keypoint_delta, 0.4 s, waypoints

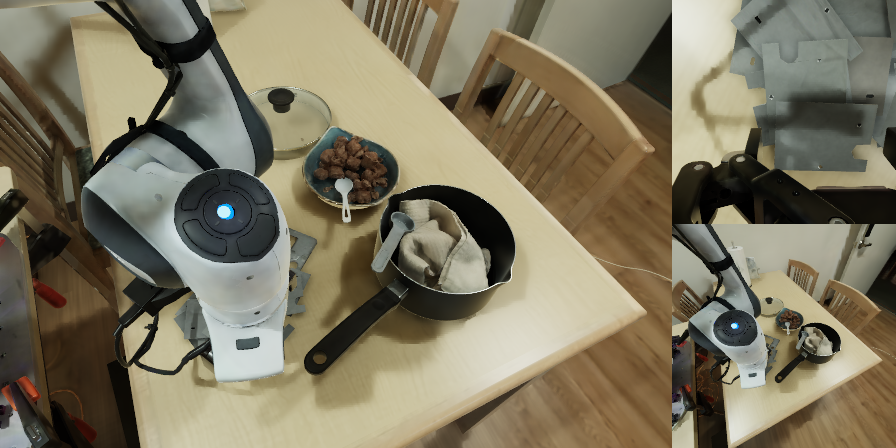R -93 556 240, -9 98 18, 57 -10 82, 87. Camera 586, 3 79 61, 100 -4 0

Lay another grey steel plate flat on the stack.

R510517501495500496507502499
